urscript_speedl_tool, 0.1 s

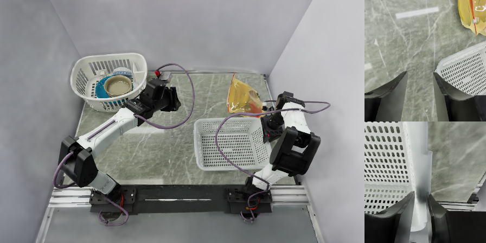R 416 852 411, -4 100 3, 100 4 4, 18. L -21 720 526, 47 53 70, 88 -37 -31, 39. Camera 962, 1 86 51, 100 -1 0

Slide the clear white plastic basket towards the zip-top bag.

speedl(in_tool([-0.003, 0.105, 0.002, 0.00, 0.00, 0.00]), a=5) # right
rq_move(240) # right
speedl(in_tool([-0.055, 0.098, 0.104, -0.07, -0.03, -0.09]), a=5) # left
rq_move(144) # left
